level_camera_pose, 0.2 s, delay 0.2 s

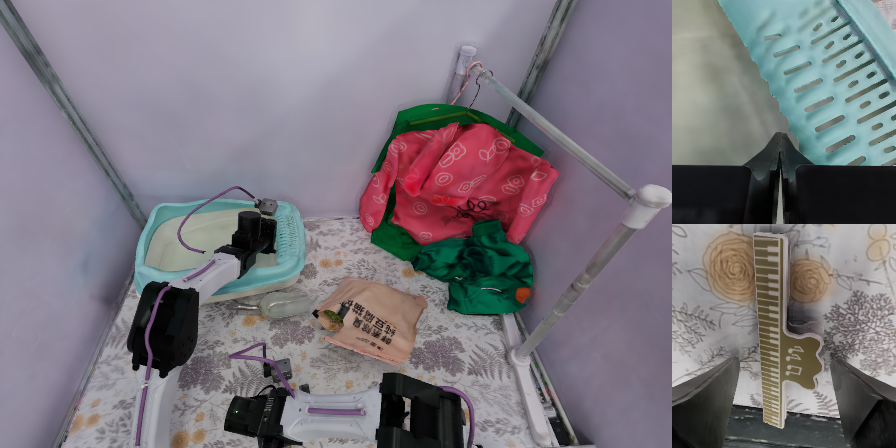R -109 856 155, -7 94 33, 97 -1 25, 70. L -202 790 659, 21 49 84, 97 0 -25, 0. Camera 873, 0 74 67, 100 1 0
R473714289493594533597499525070 L450698415521549584597500475000

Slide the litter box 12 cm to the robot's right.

R474715290493594533597499523029 L462696417527546585595500469000
